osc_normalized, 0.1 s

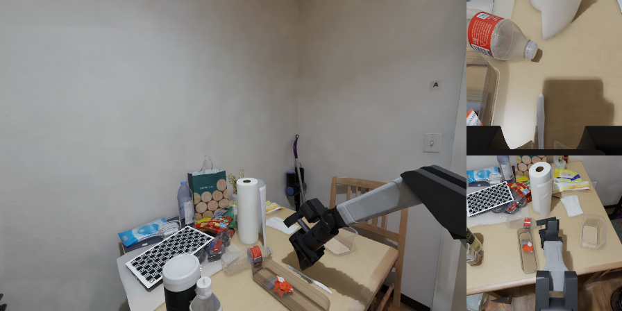R 487 -85 41, 59 1 -81, 5 -100 3, 28. Camera 164 455 525, 79 -60 -14, -61 -79 -4

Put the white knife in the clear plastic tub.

[0.004, -0.001, 0.000, -0.002, -0.005, 0.001, 0.24]
